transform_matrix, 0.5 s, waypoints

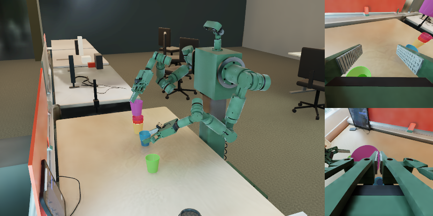R 571 -6 324, 58 42 -70, 47 -87 -13, 4. L 555 237 176, 58 -63 -52, -65 -74 18, 83. Camera 983 1680 902, -32 -88 -34, -94 34 0
right matrix: 0.663 0.471 0.582 0.571 0.250 -0.872 0.420 -0.006 0.705 -0.133 -0.696 0.324; gripper: 0.004
left matrix: 0.497 -0.647 0.578 0.555 -0.232 -0.741 -0.630 0.237 0.836 0.179 -0.518 0.176; gripper: 0.083

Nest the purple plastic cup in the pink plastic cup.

right matrix: 0.664 0.471 0.581 0.571 0.250 -0.872 0.420 -0.006 0.705 -0.133 -0.697 0.324; gripper: 0.000
left matrix: 0.440 -0.570 0.693 0.505 -0.299 -0.821 -0.486 0.339 0.846 0.006 -0.532 0.095; gripper: 0.085
